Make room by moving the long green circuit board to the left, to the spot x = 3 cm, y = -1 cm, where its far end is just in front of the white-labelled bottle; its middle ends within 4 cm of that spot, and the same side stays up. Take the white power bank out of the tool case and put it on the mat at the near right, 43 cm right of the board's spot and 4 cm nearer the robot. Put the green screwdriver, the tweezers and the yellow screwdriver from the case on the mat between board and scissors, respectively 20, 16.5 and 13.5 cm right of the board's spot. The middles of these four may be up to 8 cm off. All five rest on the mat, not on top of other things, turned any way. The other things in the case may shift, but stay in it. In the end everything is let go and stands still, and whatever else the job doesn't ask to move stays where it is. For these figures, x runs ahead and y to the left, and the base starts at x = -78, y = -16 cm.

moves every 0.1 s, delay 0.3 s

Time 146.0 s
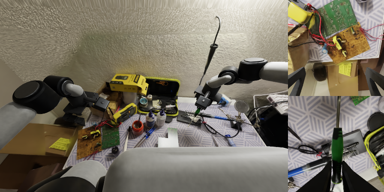C546 R570608333493599489421501562015e618521270 L442600319500600501482501402090e414560232

R508504478500487501490
R508510479500489501490
R510516475500486501490
R509517473498487501490
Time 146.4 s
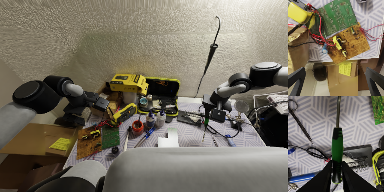C546 R575609322495599487410501543015e619517263 L442600319500600501482501402090e414560232

R507523481498488500490
R505529487499486501490
R503531488499486501490
R502534491499487501490
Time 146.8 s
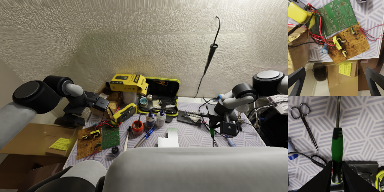C546 R579615313497599486404501528015e619518261 L442600319500600501482501402090e414560232

R501534494499488501490
R501534494498489502490
R499520496499493502490
R499516500
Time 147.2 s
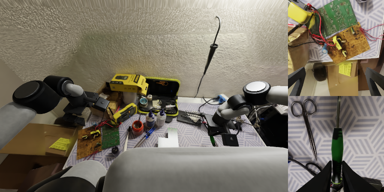C546 R581627309500599485400501510015e620524264 L442600319500600501482501402090e414560232

R500516501
R499517500
R499514501
R499511502e501512501
